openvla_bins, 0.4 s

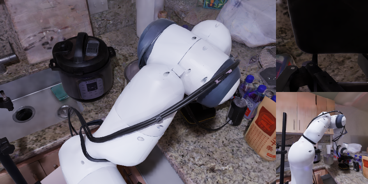R 249 34 1179, -13 44 89, -93 26 -26, 63. Camera 921, 0 -69 -72

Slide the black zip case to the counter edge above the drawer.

140 143 116 119 160 159 184
